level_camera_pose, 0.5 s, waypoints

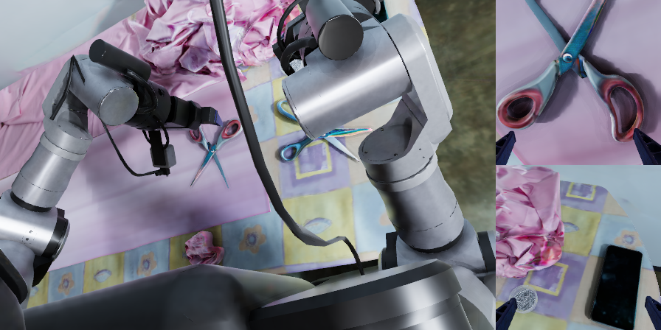R -131 504 337, -31 59 75, 92 -2 40, 103. L -447 650 230, 0 100 0, -99 0 12, 96. Camera 708, -45 88 17, 89 45 0
R467626334469559575592498540103 L388663307500600500401500512096

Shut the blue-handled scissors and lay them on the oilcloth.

R458631323494590542598498520103 L388663308500600500401500513097
